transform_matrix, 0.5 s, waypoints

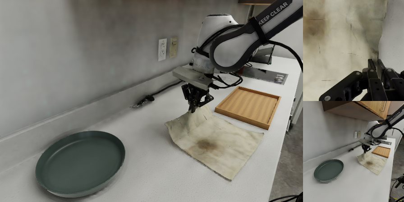R 654 -54 85, 12 -1 -99, 99 -9 12, 9. Camera 383 552 440, 55 -70 -45, -78 -63 3
matrix: 0.095 0.988 0.124 0.654 0.995 -0.094 -0.014 -0.054 -0.002 0.125 -0.992 0.085; gripper: 0.009

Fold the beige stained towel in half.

matrix: 0.093 0.924 0.372 0.553 0.996 -0.085 -0.037 -0.046 -0.002 0.373 -0.928 0.159; gripper: 0.000
